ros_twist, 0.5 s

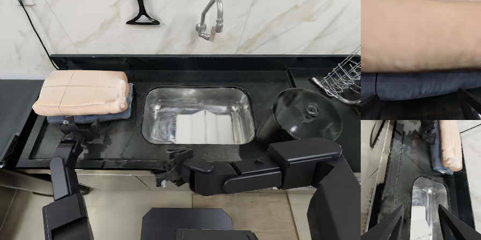R 307 88 335, 49 67 -56, 73 4 69, 50. L 502 471 207, 93 0 -37, 1 -100 2, 99. Camera 132 35 931, 47 2 -88, 2 -100 -1

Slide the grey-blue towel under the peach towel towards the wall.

right_twist: {linear: {x: 0.000, y: 0.000, z: 0.000}, angular: {x: 0.00, y: 0.00, z: 0.00}}
right_gripper: {position: 0.050}
left_twist: {linear: {x: 0.124, y: 0.008, z: -0.003}, angular: {x: 0.00, y: 0.00, z: 0.00}}
left_gripper: {position: 0.100}
